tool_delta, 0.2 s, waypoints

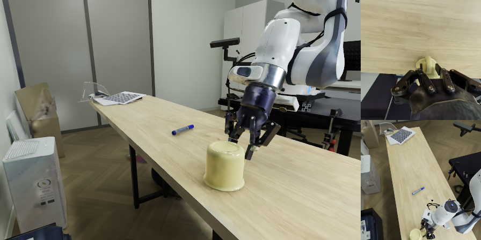R 147 210 474, -33 91 -25, 62 1 -78, 46. Camera 266, 0 26 97, 100 0 0

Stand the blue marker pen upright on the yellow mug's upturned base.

R497486449500501500509
